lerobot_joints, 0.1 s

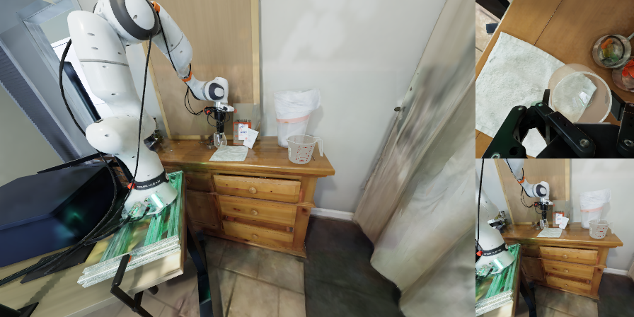R joints -14 7 51 -130 0 126 39, 372 307 100, -19 0 -98, 3 100 0, 76. Camera 232 -582 371, 24 86 -46, 94 -32 -10
{"j1.pos": -13.5, "j2.pos": 7.3, "j3.pos": 50.7, "j4.pos": -130.3, "j5.pos": 0.2, "j6.pos": 125.6, "j7.pos": 39.5, "grip.pos": 87}

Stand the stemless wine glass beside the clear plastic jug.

{"j1.pos": -14.3, "j2.pos": 2.4, "j3.pos": 51.3, "j4.pos": -128.3, "j5.pos": 5.1, "j6.pos": 119.6, "j7.pos": 35.9, "grip.pos": 41}
